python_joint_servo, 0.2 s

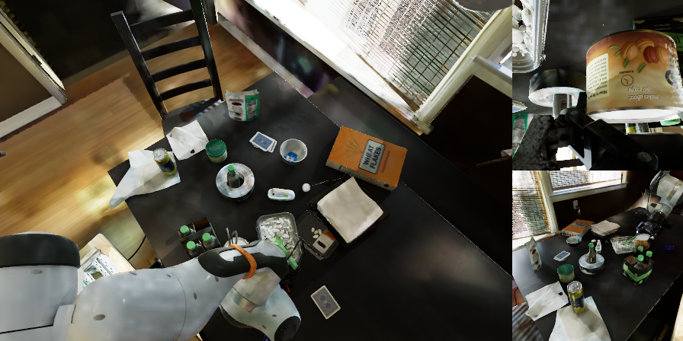R joints -52 17 11 -137 46 121 -143, 390 -152 156, 21 69 -69, -93 36 8, 85. Camera 311 -319 1065, 33 30 -89, 65 -76 -1
arm.servo_j([-0.914, 0.293, 0.191, -2.393, 0.800, 2.114, -2.493])
arm.gripper.move(0.085)

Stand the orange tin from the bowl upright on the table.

arm.servo_j([-0.962, 0.286, 0.161, -2.382, 0.751, 2.033, -2.605])
arm.gripper.move(0.070)
